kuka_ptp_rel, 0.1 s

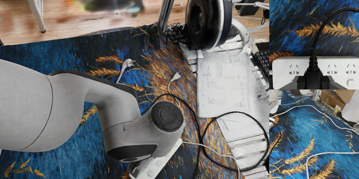R joints -26 41 14 -106 -19 147 -81, 629 -139 86, 3 -3 -100, 81 59 0, 20. Camera 481 -280 820, 17 43 -88, 97 -23 8

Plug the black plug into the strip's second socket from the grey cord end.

PTP_REL {A1 0.01, A2 -0.05, A3 -0.03, A4 -0.07, A5 0.04, A6 0.03, A7 -0.02}
GRIP(0.5)
